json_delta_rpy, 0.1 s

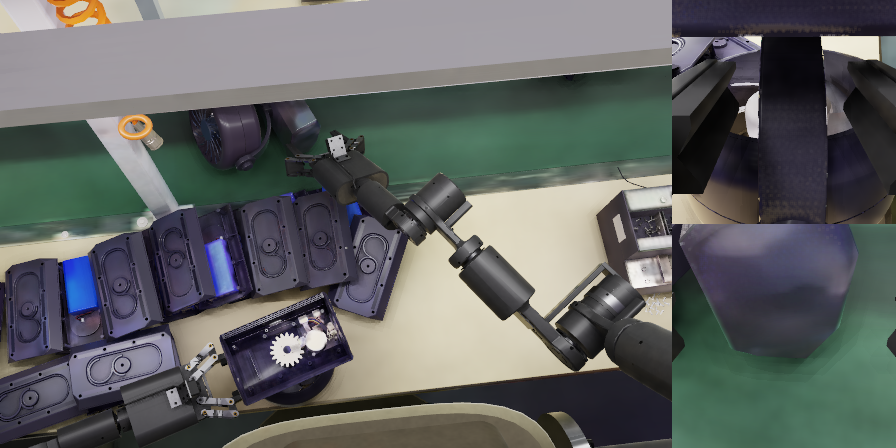R 622 26 72, 73 38 -56, 31 -92 -22, 78. L 214 157 102, 29 -94 -17, -96 -29 -2, 46. Camera 60 37 1232, 32 -3 -95, -10 -99 0

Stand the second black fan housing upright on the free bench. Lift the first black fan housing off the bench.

{"right": {"position": {"x": 7.6, "y": 4.2, "z": -6.3}}, "left": {"position": {"x": 0.7, "y": -1.4, "z": 0.7}, "rotation": {"roll": 0.0, "pitch": -0.2, "yaw": 0.0}, "grip": 0.57}}
